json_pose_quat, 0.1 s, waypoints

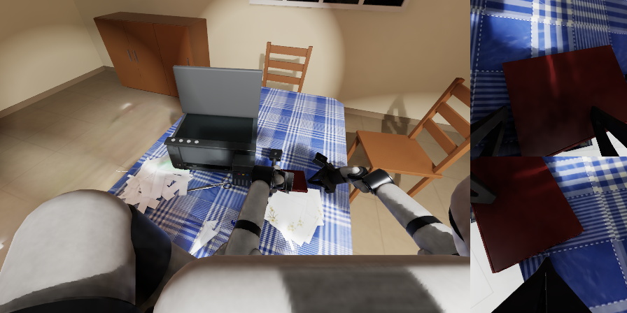R 540 -251 13, 35 58 -73, 86 -51 1, 0. L 539 -114 23, 53 -39 -75, -37 -90 21, 88. Base. Camera 65 58 633, 70 0 -71, 0 -100 0
{"right": {"position": [0.540, -0.251, 0.013], "rotation": [0.178, -0.808, -0.462, -0.318], "gripper": 0.000}, "left": {"position": [0.539, -0.114, 0.023], "rotation": [0.165, 0.924, -0.143, 0.313], "gripper": 0.088}, "base": [0.000, 0.000, 0.000]}

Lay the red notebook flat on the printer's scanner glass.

{"right": {"position": [0.540, -0.245, 0.013], "rotation": [0.178, -0.811, -0.459, -0.317]}, "left": {"position": [0.537, -0.128, 0.021], "rotation": [0.168, 0.925, -0.142, 0.310]}, "base": [0.000, 0.000, 0.002]}
